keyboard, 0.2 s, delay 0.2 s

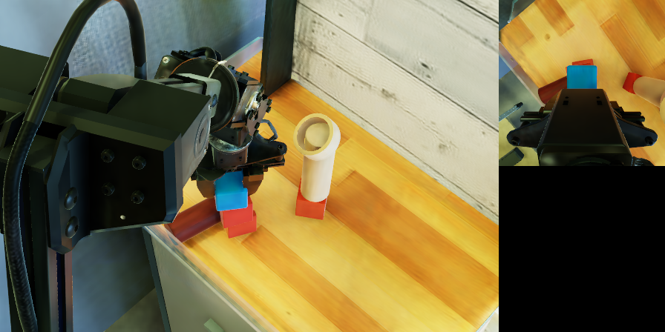R -19 590 414, -3 98 21, 99 0 14, 29. Camera 670, 0 81 59, 100 0 0

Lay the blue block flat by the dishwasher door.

> r4 s1 k1 x29
